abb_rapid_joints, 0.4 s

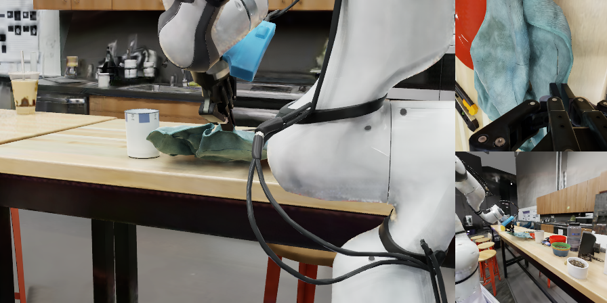R joints -9 -16 35 -139 -28 146 -22, 513 192 94, 51 -21 -83, -78 29 -55, 9. Camera -726 141 272, 98 4 -18, 4 -100 0
MoveAbsJ [-8.6,-16.3,34.5,-139.0,-28.5,146.0,-21.5], vmax, fine, tool0;
g_MoveTo 8.7;

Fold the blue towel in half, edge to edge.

MoveAbsJ [-5.1,-4.2,25.8,-114.8,-8.9,122.9,-46.4], vmax, fine, tool0;
g_MoveTo 0.3;
